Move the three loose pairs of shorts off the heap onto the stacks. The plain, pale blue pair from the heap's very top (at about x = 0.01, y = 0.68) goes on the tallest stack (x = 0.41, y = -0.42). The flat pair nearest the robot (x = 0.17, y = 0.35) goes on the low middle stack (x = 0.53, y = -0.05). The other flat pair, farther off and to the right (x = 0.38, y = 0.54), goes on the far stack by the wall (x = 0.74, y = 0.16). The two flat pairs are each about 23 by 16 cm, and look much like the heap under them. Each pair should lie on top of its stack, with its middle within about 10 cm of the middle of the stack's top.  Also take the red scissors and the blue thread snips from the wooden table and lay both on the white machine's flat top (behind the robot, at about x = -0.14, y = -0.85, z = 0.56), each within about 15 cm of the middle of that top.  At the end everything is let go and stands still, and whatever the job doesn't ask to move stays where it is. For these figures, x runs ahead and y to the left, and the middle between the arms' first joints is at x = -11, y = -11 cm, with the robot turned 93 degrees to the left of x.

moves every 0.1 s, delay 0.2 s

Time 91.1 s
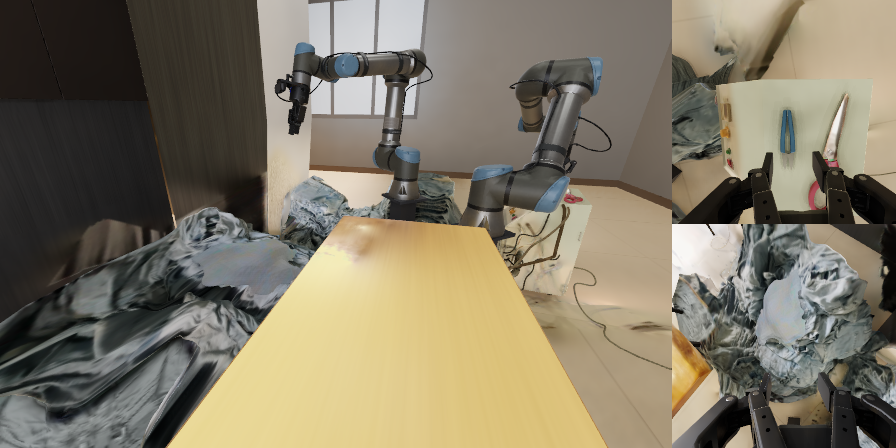C522 R454532552484596477456514589057 L775589610508600504591495458048

R443596493493500486500
R450597498493501487500
R457595503492501489500
R466589506492501490500
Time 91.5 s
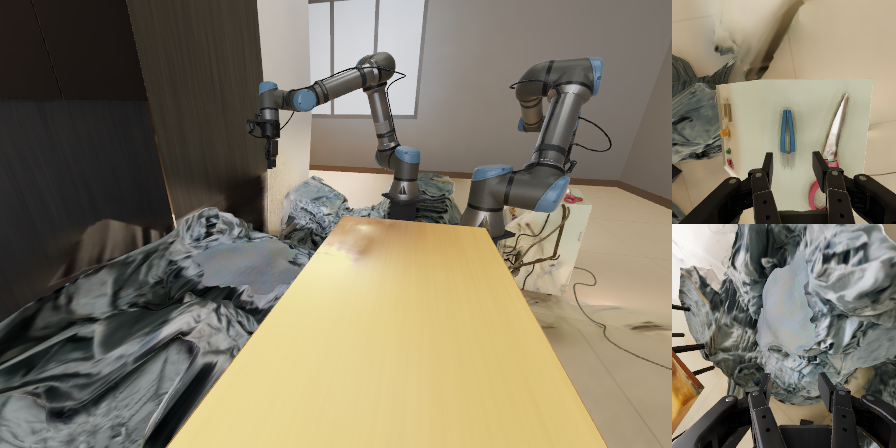C522 R432566547502595469460529587057 L775589610508600504591495458048

R474580508493501492500
R481567508495501493500
R487551508496502495500
R493531505497501497500
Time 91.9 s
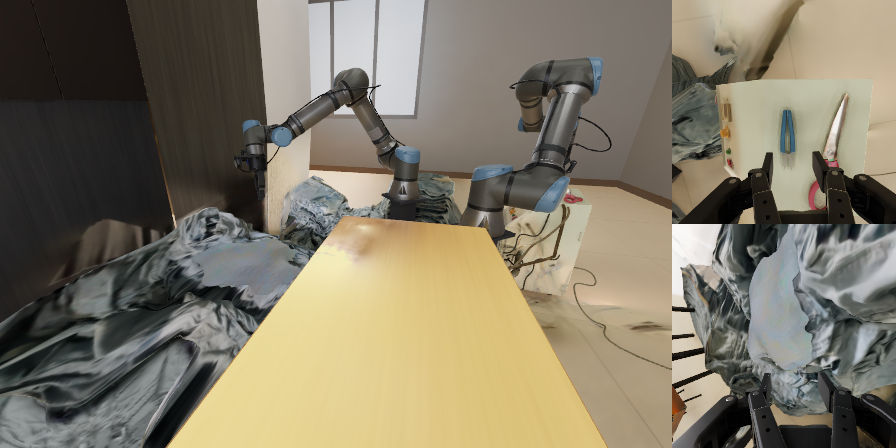C522 R420597549513591461466542584057 L775589610508600504591495458048

R497513502
R499503500
hold
hold
